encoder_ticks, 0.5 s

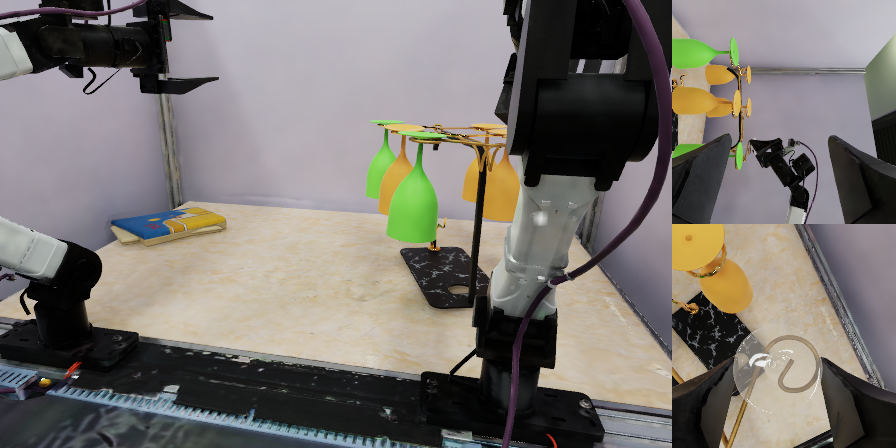R joints -3 63 77 -51 19 12, 292 -368 313, 75 -35 -57, -41 -91 1, 70. L joints -13 41 58 -17 12 -90, 251 178 429, 91 -43 0, 0 0 100, 86. Camera -473 -203 403, 92 20 -33, 22 -98 0
2019,2761,2925,1471,2259,2181,70,1902,2511,2704,1857,2186,1030,86

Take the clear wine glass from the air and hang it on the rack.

1964,2745,2853,1568,2202,2138,60,1902,2511,2704,1857,2186,1030,86
